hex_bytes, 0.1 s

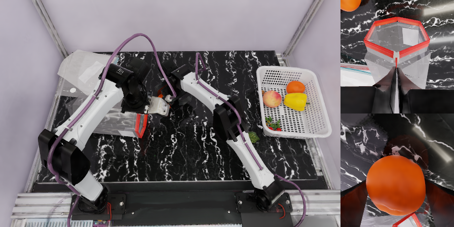R -18 913 608, -11 95 28, 61 29 -74, 87. L -127 740 454, 19 97 14, -20 18 -96, 2. Camera 941, 0 86 51, 100 0 0

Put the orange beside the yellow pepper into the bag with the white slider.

7F88098028008008000157FF804800800800800FFF
